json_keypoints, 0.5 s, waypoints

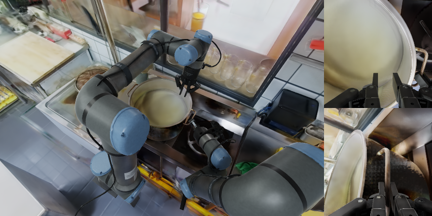R 425 71 196, 60 68 -42, 6 -56 -83, 9. L 488 161 306, -23 8 -97, 8 -99 -10, 22. Camera -88 -62 1006, 50 31 -81, 53 -85 0
{"right": {"points": [352.3, -10.9, 245.8, 423.7, 79.1, 208.0, 425.4, 62.7, 183.6]}, "left": {"points": [514.8, 152.2, 422.7, 489.4, 140.4, 304.1, 485.9, 182.4, 308.2]}}

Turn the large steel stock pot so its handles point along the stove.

{"right": {"points": [352.3, -10.9, 245.5, 424.1, 76.5, 204.1, 425.3, 65.3, 187.5]}, "left": {"points": [528.8, 14.8, 351.0, 491.1, 31.7, 236.4, 490.4, 71.2, 250.1]}}
